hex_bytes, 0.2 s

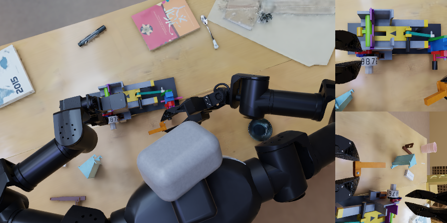R -8 1253 155, -74 61 -28, -35 0 94, 32. L -216 1243 189, 16 99 4, 18 1 -98, 16. Camera 1403, 0 99 16, 100 0 0

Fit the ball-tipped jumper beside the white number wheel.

800800800800800800FFF81E8267E481384E834CEC
